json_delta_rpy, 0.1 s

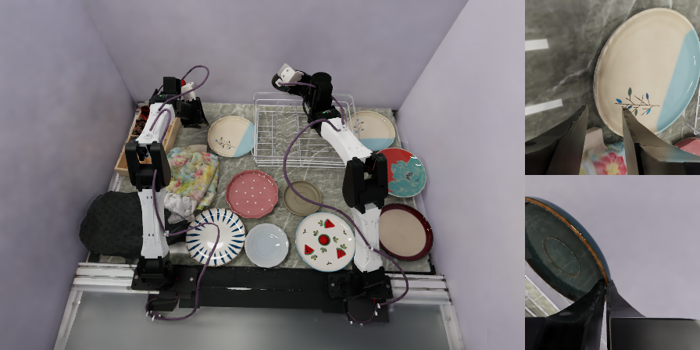R 659 -115 268, 92 37 -10, 28 -50 82, 6. L 577 254 78, 48 -40 -78, -7 -91 42, 36. Camera -126 11 985, 47 0 -88, 3 -100 2

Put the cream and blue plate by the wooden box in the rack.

{"right": {"position": {"x": 1.8, "y": 0.0, "z": -9.0}, "rotation": {"roll": -1.0, "pitch": 0.4, "yaw": -0.1}, "grip": 0.00}, "left": {"position": {"x": 1.7, "y": 0.6, "z": -9.2}, "rotation": {"roll": -0.2, "pitch": 0.0, "yaw": 0.0}}}
